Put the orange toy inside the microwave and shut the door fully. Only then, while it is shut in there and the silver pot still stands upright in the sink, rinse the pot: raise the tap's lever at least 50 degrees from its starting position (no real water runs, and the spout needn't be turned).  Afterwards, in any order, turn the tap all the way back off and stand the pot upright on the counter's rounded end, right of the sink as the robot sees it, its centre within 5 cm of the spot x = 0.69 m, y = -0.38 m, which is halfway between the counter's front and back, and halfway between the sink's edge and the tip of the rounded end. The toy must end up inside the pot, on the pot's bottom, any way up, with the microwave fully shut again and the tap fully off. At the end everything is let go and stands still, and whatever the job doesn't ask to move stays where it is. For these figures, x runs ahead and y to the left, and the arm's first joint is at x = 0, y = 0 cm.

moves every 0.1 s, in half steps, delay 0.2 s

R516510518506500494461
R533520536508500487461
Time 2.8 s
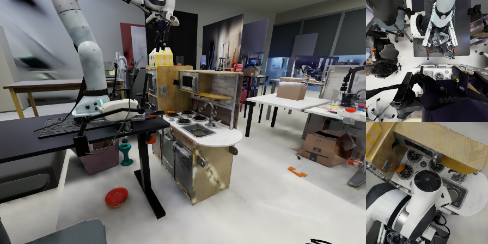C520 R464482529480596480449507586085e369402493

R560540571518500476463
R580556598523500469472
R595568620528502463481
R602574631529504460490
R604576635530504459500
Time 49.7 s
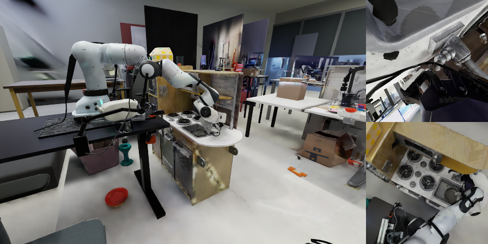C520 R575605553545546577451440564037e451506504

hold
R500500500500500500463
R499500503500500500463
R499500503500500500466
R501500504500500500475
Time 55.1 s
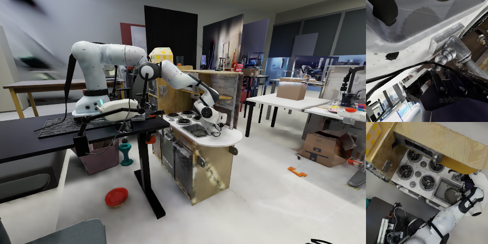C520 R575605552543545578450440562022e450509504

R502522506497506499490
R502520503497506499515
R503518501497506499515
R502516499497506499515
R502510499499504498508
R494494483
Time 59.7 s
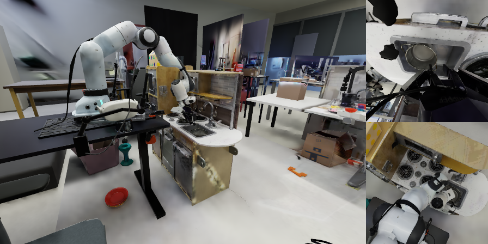C520 R520608542535593510444512582036e441461535

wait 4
R504522502
R506542501
R507558503
R511570502
R516570502
R520566501
R523558502
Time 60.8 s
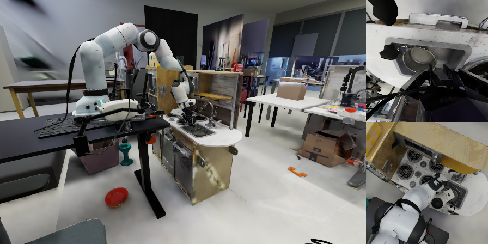C520 R520614543534593511443511582036e442465535

R524552504
R521542503
R519534504
R517524501
R514518500
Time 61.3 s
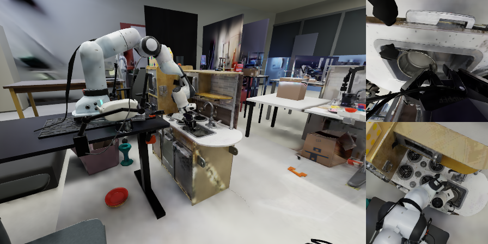C520 R521622543534593511443512581036e443473536

R513512498
R511512498
R511512498
R509512499
R507512500
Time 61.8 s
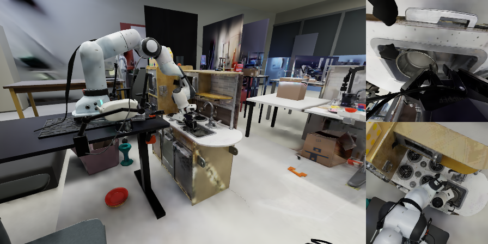C520 R522623544535593511443512581036e443475536

R504508502
R502506503
hold
hold
hold
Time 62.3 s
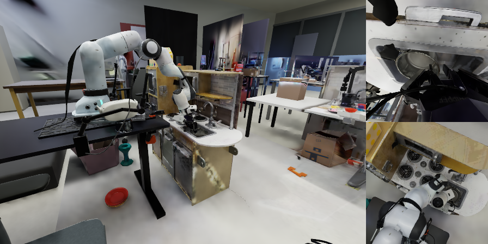C520 R523625543535593511444512582036e443477537

R501496497
R499496496
R498498497
hold
hold
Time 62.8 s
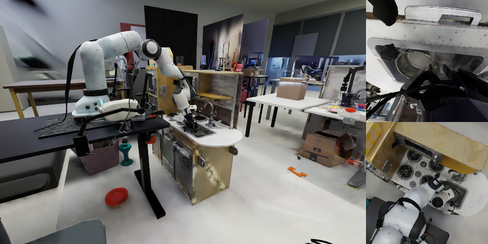C520 R523625543536593510444512582036e443477537

hold
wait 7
R497498499500500500464
R498498501500500500464
R498498501500500500466
R500498500500500500476
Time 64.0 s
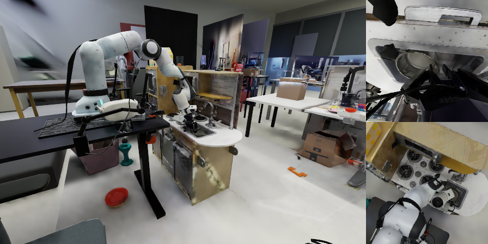C520 R523625543536593510444512582029e443477537

R500500500500500500485
R500500500500500500493
R500476500500500500493
R500454500500500500493
R500418500
